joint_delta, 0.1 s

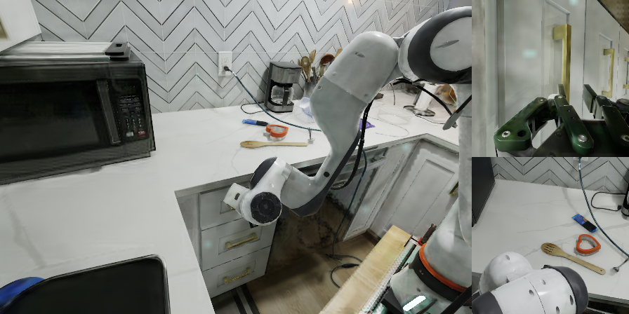R joints 5 26 25 -133 -97 130 42, 515 164 -127, 57 -42 -70, -71 18 -68, 30. Camera 87 610 477, 63 -56 -54, -63 -78 6

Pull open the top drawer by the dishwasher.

R504502498503488491512501
